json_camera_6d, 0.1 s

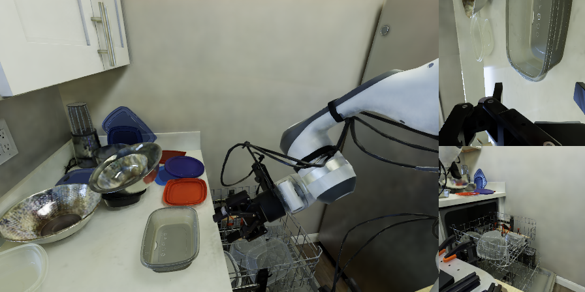R 6 213 541, -89 45 2, 42 79 44, 79. Camera 528, 2 -91 -41
{"arm": {"position": [0.006, 0.213, 0.541], "rotation": [-0.180, -0.403, 0.897, 0.417, 0.795, 0.441], "gripper": 0.079}}

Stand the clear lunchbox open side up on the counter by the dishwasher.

{"done": true}
